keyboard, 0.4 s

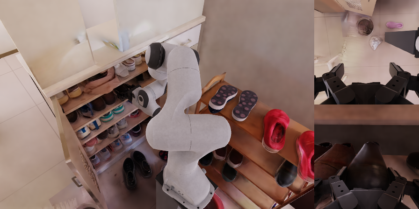R -234 933 975, -72 8 69, 70 0 72, 74. L -582 548 184, 0 100 1, 66 1 -75, 85. Camera 862, 0 75 67, 100 0 0

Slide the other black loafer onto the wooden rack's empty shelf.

R> d2 s1 x29
